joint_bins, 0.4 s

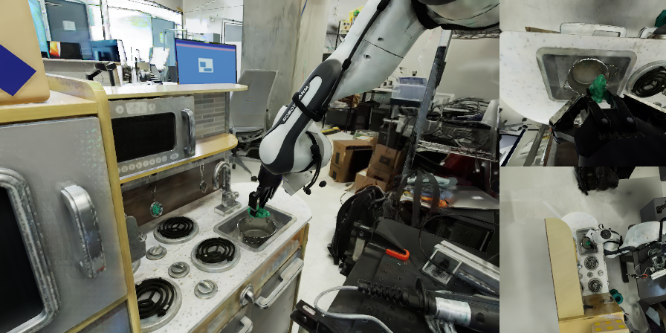R joints -23 62 9 -95 -3 170 -25, 680 -168 64, 26 4 -96, -12 99 0, 38. Camera 248 398 484, 60 -72 -36, -75 -66 5

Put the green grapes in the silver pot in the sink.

128 128 128 129 128 128 128 0
